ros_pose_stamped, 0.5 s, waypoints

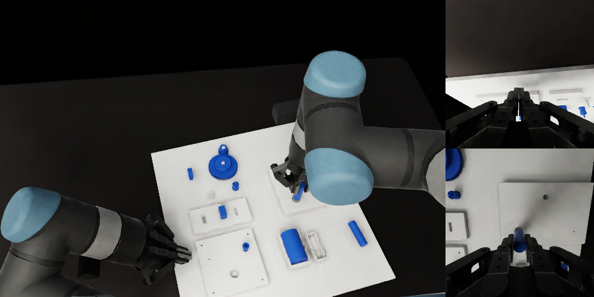R 533 -164 78, -1 1 -100, 24 -97 -1, 15. L 417 61 33, 5 -67 -74, 100 7 0, 1. Camera 153 -10 755, 57 -1 -82, -2 -100 0
right_pose: {position: {x: 0.5327, y: -0.1636, z: 0.0777}, orientation: {x: -0.993, y: -0.122, z: 0.004, w: 0.005}}
right_gripper: {position: 0.0151}
left_pose: {position: {x: 0.4171, y: 0.0614, z: 0.0332}, orientation: {x: 0.637, y: 0.682, z: -0.245, w: 0.264}}
left_gripper: {position: 0.0014}

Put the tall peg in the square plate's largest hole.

right_pose: {position: {x: 0.4271, y: -0.0557, z: 0.0916}, orientation: {x: -0.991, y: -0.121, z: 0.061, w: 0.001}}
right_gripper: {position: 0.0003}
left_pose: {position: {x: 0.4171, y: 0.0613, z: 0.0332}, orientation: {x: 0.636, y: 0.682, z: -0.245, w: 0.265}}
left_gripper: {position: 0.0004}
